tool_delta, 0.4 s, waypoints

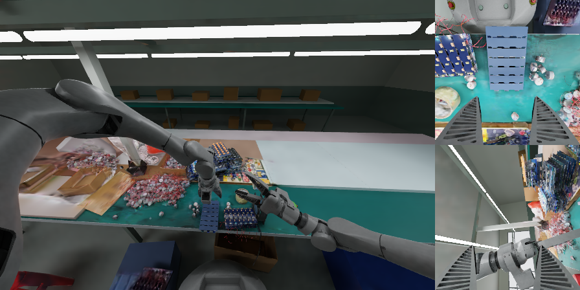R 110 454 381, -83 -22 52, -26 97 -1, 119. L -44 619 432, 1 97 25, -100 0 6, 105. Base. Camera 726, 0 54 84, 100 1 0

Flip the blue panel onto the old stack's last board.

R500500500500500500501 L494500481500500500501 B500500500
